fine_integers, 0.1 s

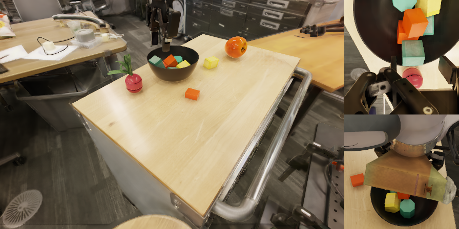R 704 30 112, 1 15 -99, -96 29 3, 63. Camera 359 392 313, 46 -54 -70, -78 -63 -2
70397,2963,11211,-18099,24339,1753,6259

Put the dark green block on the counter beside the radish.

70640,3072,10639,-18080,24309,1748,6231
